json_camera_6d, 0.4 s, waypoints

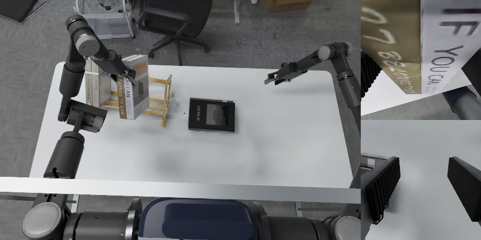R 444 -184 1190, -22 17 96, 97 2 22, 48. L -214 -150 968, 19 31 93, 96 12 -24, 63. Camera 1269, 1 -34 -94
{"right": {"position": [0.444, -0.184, 1.190], "rotation": [-0.023, -0.985, 0.169, 0.975, 0.016, 0.224], "gripper": 0.048}, "left": {"position": [-0.214, -0.150, 0.968], "rotation": [0.190, -0.942, 0.278, 0.963, 0.122, -0.242], "gripper": 0.063}}

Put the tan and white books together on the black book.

{"right": {"position": [0.444, -0.184, 1.190], "rotation": [-0.022, -0.985, 0.169, 0.975, 0.017, 0.224], "gripper": 0.050}, "left": {"position": [-0.174, -0.133, 0.927], "rotation": [0.201, -0.956, 0.215, 0.908, 0.099, -0.408], "gripper": 0.060}}
